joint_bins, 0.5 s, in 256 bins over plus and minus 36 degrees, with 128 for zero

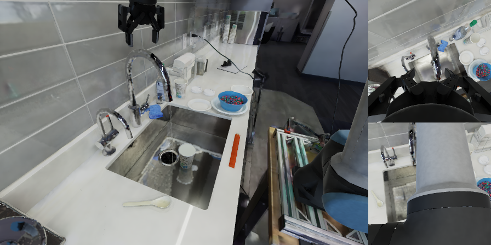R joints -191 -74 69 -95 -92 10, 663 3 583, 16 -6 -98, -36 -93 0, 85. Camera 317 475 698, 30 -74 -60, -91 -40 4

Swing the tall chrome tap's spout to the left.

125 126 145 113 130 112 255
